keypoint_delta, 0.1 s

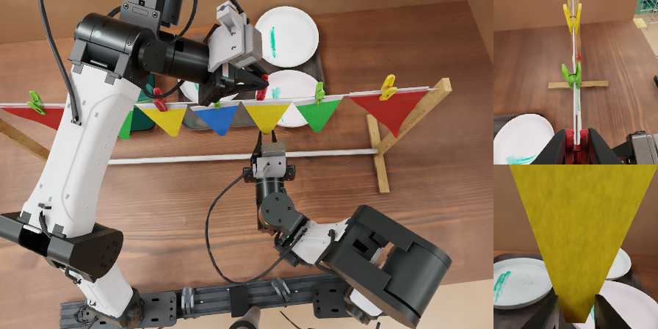R 43 667 284, -3 -2 100, 100 -7 3, 22. L 20 472 298, 88 48 4, 3 3 -100, 15. Camera 853, 0 95 32, 100 0 0

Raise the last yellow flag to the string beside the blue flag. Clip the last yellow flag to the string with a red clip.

R499501501510501500490503499 L507507502496506517496508488
